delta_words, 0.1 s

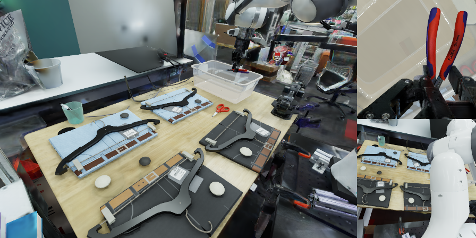R 346 295 980, -2 100 0, 11 0 -99, 32. Camera 481, 4 56 83, 100 -7 0

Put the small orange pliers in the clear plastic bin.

R left 1 down 51 away 23 tipnear 1 cw 1 tipright 1 close 32
